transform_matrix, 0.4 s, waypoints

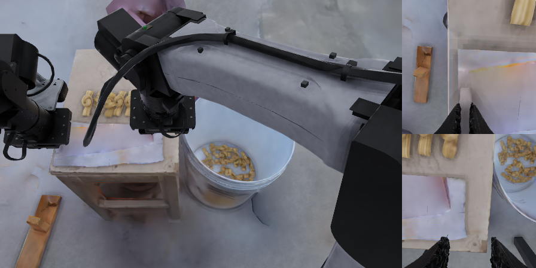R 320 0 87, 19 -1 -98, -8 -100 -1, 36. L 345 216 26, 21 -1 -98, -9 -100 -1, 8. Camera 54 0 553, 46 -12 -88, -13 -99 7
right matrix: 0.978 -0.079 0.193 0.320 -0.079 -0.997 -0.006 0.000 0.193 -0.010 -0.981 0.087; gripper: 0.036
left matrix: 0.974 -0.091 0.207 0.345 -0.091 -0.996 -0.010 0.216 0.207 -0.009 -0.978 0.026; gripper: 0.008

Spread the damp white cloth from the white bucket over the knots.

right matrix: 0.977 -0.087 0.196 0.323 -0.084 -0.996 -0.023 0.004 0.197 0.006 -0.980 0.084
left matrix: 0.975 -0.085 0.204 0.342 -0.086 -0.996 -0.006 0.214 0.204 -0.012 -0.979 0.019; gripper: 0.000
